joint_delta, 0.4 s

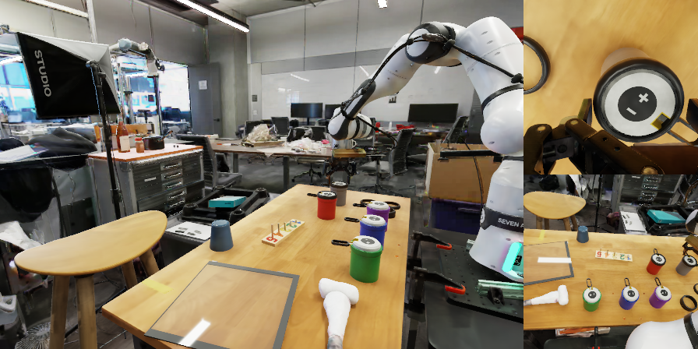R joints -38 31 1 -109 0 141 23, 506 -384 96, 1 -1 -100, 87 50 0, 82. Camera 251 832 426, 46 -86 -23, -88 -48 -1

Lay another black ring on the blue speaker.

R476460505486500465421501
